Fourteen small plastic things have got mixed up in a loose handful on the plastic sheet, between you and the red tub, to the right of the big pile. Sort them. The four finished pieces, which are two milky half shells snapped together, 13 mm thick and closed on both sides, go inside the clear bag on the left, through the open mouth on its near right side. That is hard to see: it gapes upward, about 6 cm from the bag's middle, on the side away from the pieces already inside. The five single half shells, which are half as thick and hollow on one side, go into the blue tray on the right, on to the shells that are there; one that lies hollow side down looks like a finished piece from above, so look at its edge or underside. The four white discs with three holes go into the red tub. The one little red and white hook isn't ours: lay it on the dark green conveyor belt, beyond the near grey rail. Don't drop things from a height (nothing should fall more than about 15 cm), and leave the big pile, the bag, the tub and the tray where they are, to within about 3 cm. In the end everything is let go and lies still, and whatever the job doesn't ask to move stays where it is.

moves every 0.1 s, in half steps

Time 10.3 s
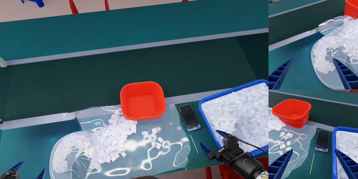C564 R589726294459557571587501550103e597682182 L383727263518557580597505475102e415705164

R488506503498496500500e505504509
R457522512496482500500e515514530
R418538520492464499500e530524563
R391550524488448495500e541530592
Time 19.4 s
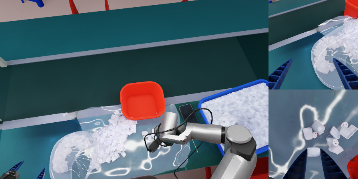C564 R538769300502600500431501572030e591669277 L383727263518557580597505475102e415705164

R553440515506500482490
R572444523510500475490
R578448521511500473490
R579450519510500475490e506442501
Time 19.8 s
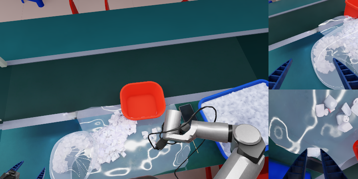C564 R553757303519598506432509573030e593661276 L383727263518557580597505475102e415705164

R547470512505500484490e502456504
R515488507
hold
hold
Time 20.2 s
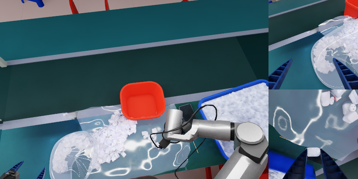C564 R557754305524597508432511573030e594655276 L383727263518557580597505475102e415705164

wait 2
R523502510502506500490e511494491
R587504538506524499490e535482471
R675498565513544495490e557468445
R749482570521558490490e567456424
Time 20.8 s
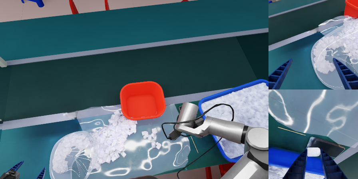C564 R580754314526596509448506585030e600652270 L383727263518557580597505475102e415705164

R784462553526560484490e564452418
R765448527524550484490e547456426
R682456507517532488490e529468449
R581478498507514493490e510486479
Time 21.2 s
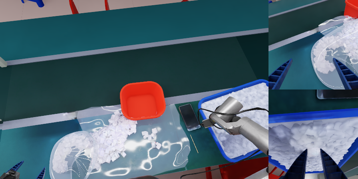C564 R622746320538592513474497597030e609644258 L383727263518557580597505475102e415705164

R516496498
hold
hold
hold
R504512500
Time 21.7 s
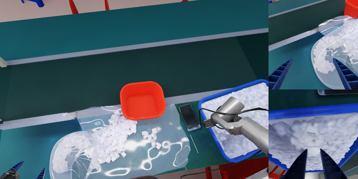C564 R624745320539591513475497597030e609644257 L383727263518557580597505475102e415705164

R510522503
R514528501
R510520501
R506510499500500500514
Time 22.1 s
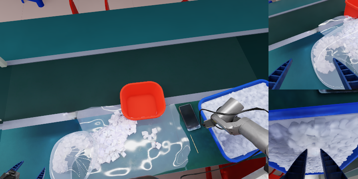C564 R626750320539591513476497597031e608646259 L383727263518557580597505475102e415705164

R502502500500500500510
R502500500500500500507
hold
hold
